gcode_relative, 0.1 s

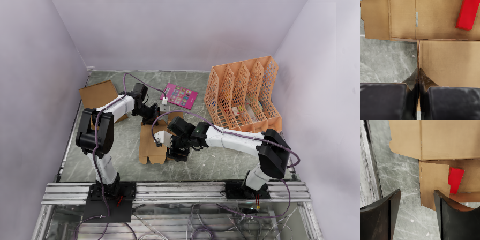R 152 22 92, 0 50 -87, 100 0 -1, 56. L 325 120 72, 0 -67 -74, -100 -2 1, 1. Camera -186 43 943, 52 -4 -85, -1 -100 4

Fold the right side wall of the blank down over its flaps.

T1 G91 G1 X0.4 Y0.4 Z-2.2 A0.0 B-0.3 C-0.2 S56.0
T2 G91 G1 X0.0 Y0.0 Z0.0 A0.0 B0.0 C0.0 S0.0
